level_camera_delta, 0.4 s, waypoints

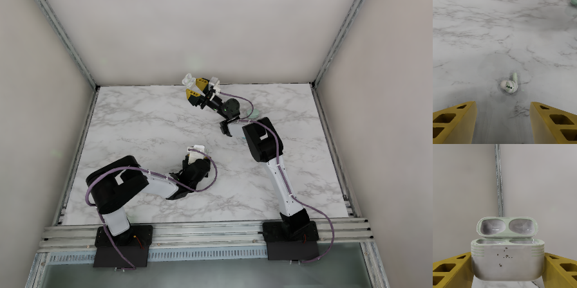R -93 718 680, -82 -42 40, 42 5 91, 58. L -57 890 445, 17 49 85, 99 -5 -16, 46. Camera 938, 1 87 50, 100 -1 0

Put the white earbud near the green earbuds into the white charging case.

R500498499500500500459 L507507512510495503501
